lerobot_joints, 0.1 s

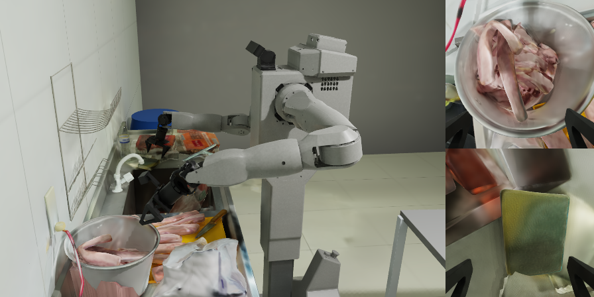R joints -10 -46 -3 77 36 -13 76, 583 -604 80, 31 4 -95, 86 -44 26, 89. L joints 51 92 -62 -103 83 33 7, 588 520 299, 68 -21 -70, -30 -95 -1, 88. Torso joints -135. Base. Camera 522 1724 950, -13 -93 -34, -99 14 0
{"right_j1.pos": -10.3, "right_j2.pos": -46.4, "right_j3.pos": -3.4, "right_j4.pos": 76.8, "right_j5.pos": 36.1, "right_j6.pos": -13.2, "right_j7.pos": 75.5, "right_grip.pos": 99, "left_j1.pos": 51.2, "left_j2.pos": 92.4, "left_j3.pos": -62.5, "left_j4.pos": -102.8, "left_j5.pos": 82.9, "left_j6.pos": 33.1, "left_j7.pos": 7.4, "left_grip.pos": 98, "t1.pos": -135.0, "forward.pos": 0.0, "left.pos": 0.0, "turn_left.pos": 0.0}

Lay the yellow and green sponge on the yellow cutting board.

{"right_j1.pos": -10.3, "right_j2.pos": -46.4, "right_j3.pos": -3.4, "right_j4.pos": 76.8, "right_j5.pos": 36.1, "right_j6.pos": -13.2, "right_j7.pos": 75.5, "right_grip.pos": 100, "left_j1.pos": 51.2, "left_j2.pos": 92.4, "left_j3.pos": -62.5, "left_j4.pos": -102.8, "left_j5.pos": 82.9, "left_j6.pos": 33.1, "left_j7.pos": 7.4, "left_grip.pos": 100, "t1.pos": -135.0, "forward.pos": 9.8, "left.pos": -0.2, "turn_left.pos": 0.0}
